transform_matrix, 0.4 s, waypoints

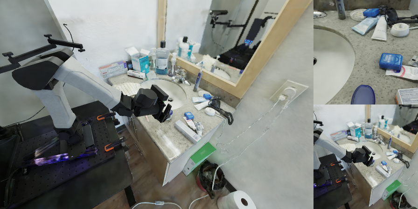R 447 -133 64, 91 6 -41, 6 -100 -2, 61. Camera 196 -449 518, 38 61 -70, 85 -52 1
matrix: 0.413 0.056 0.909 0.447 0.007 -0.998 0.058 -0.133 0.911 -0.017 -0.413 0.064; gripper: 0.061

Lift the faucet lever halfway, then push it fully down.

matrix: 0.362 0.084 0.928 0.468 0.047 -0.996 0.072 -0.099 0.931 0.018 -0.365 0.124; gripper: 0.062
